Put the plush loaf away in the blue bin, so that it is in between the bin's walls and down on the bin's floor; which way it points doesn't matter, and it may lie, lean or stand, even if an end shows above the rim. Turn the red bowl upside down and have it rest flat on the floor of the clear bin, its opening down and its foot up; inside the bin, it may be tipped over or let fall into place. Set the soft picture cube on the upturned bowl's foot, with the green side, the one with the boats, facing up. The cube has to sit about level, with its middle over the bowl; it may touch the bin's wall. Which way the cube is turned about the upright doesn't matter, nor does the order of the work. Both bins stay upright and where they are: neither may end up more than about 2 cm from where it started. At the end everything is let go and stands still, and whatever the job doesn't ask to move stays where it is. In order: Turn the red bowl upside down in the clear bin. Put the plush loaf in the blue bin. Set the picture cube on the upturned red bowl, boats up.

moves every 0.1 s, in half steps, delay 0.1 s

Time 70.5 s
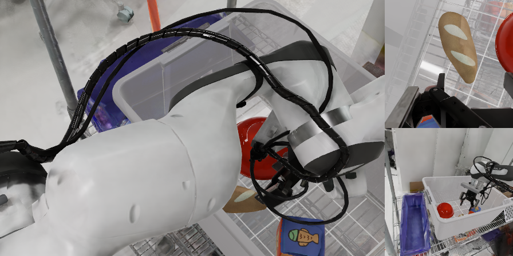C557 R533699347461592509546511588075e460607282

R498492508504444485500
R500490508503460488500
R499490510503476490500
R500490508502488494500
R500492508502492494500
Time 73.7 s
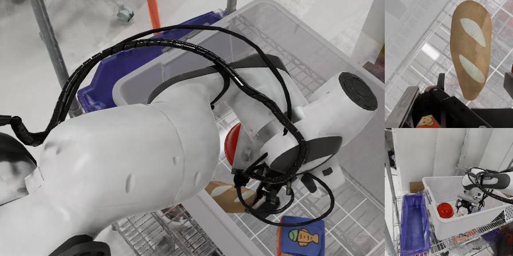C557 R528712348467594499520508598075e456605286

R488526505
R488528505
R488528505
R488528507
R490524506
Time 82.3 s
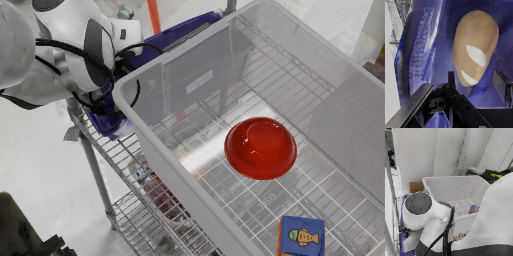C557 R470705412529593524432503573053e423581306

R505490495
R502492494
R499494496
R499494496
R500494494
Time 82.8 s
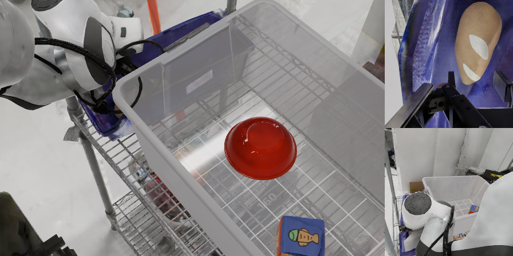C557 R471704412531592524431505572053e423581306

R500496494
R498498491
R498500493
R496502493
R495502495
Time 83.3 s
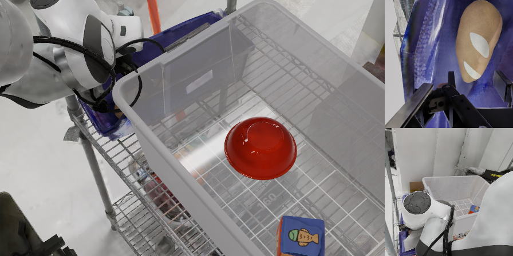C557 R471704412532592523431505572053e423581306

R497500495
R497500495
R499500496
hold
hold
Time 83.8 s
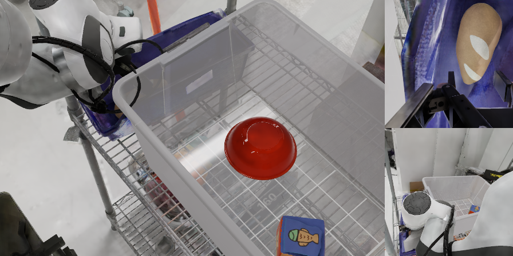C557 R471704412532592523431506573053e422580305

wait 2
R496480499
R491462496
R485446494
R480436491
R468412488501504502500
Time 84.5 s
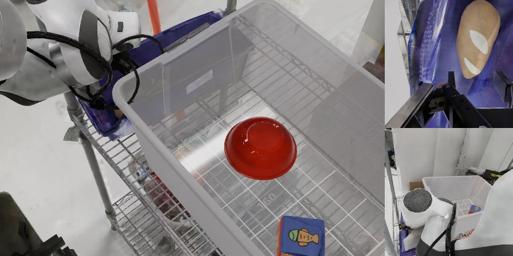C557 R471699411532592523431506573053e421577304

R458390485505510503500
R454366480512522503500
R453352473515532504500
R468356463517542505500
R483364454517548506500
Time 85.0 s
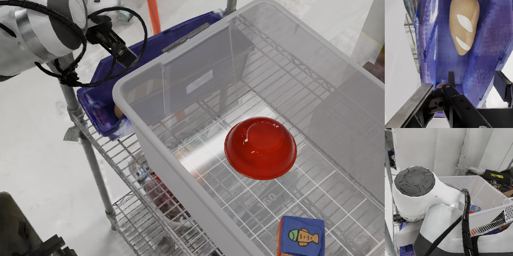C557 R466677411536590526440501580053e416564296

R506384446517552506500
R521402443516552508500
R536424441516552510500
R542438441515552512500
R549454440513552512500
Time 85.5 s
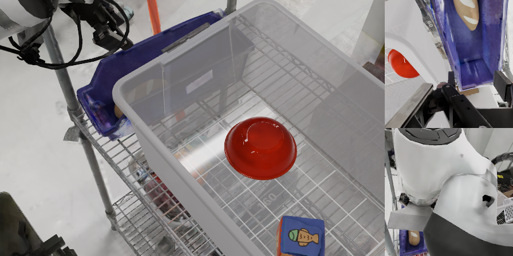C557 R469655401542588523469490595053e409552284

R553464441513552512500
R534478463510536511500
R536486464510536511500
R542490459509540513500
R535496470508532510500
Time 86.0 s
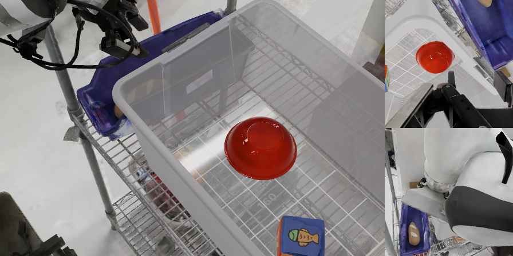C557 R479649390544588516499483599053e408548279

R542498466510534511500
R550500459509538513500
R539502469508532510500
R546504465507534512535
R549508463507538512535
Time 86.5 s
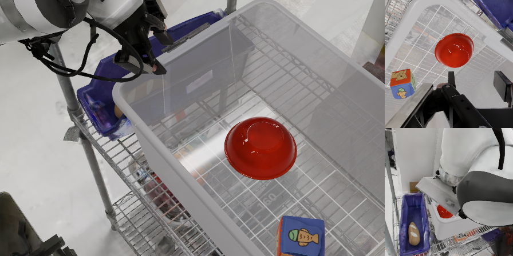C557 R489649380543590509523480595055e410547277

R540508473506530510532
R549512471506532510523
R555518471505538512515
R549516480506532510506
R557522480506534510500
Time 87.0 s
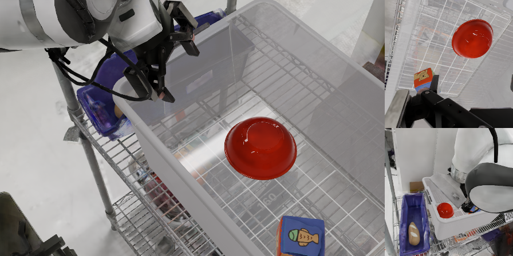C557 R497651369539592501545480587088e412547276

R563530479506538510500
R556530490504532509500
R565536488504534509500
R568542487502538509500
R562538493502534509500
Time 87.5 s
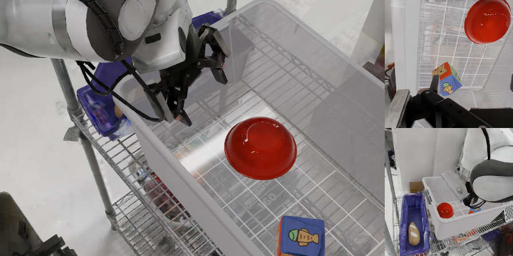C557 R506655359535594493565481574088e415549277

R566544492502534509500
R570548491502536509500
R566544494502532509500
R570550493500534508500
R572554492500536508500
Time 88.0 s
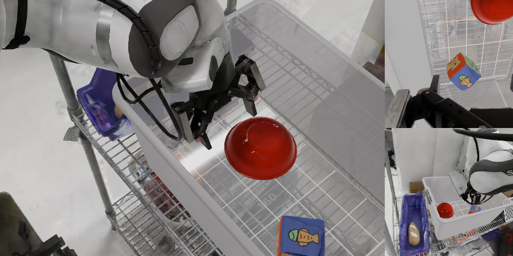C557 R516661350528595485581485557088e421554280

R567552497500534506500
R571558498500534506500
R571564496498536506500
R568562499498534506500
R571568498498534506500
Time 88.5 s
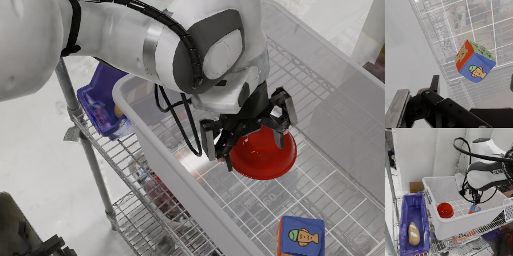C557 R526669342521595476592489537088e428561285

R573572498497536505500
R570570500498532506500
R574574503497534505500
R574578503497534505500
R571578506497532503500
